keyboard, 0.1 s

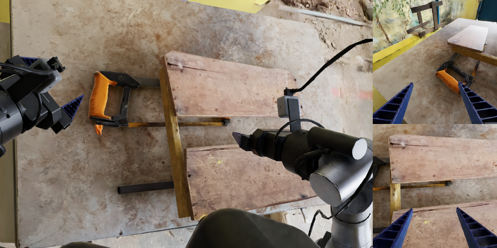R 545 680 235, -4 87 49, 99 -2 12, 79. L 127 705 292, 67 34 66, 70 1 -72, 84. Camera 860, 46 84 29, 87 -49 0

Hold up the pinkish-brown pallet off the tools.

R> a8 f2 k2 x7 L> d12 f5 s8 e2 j1 x7
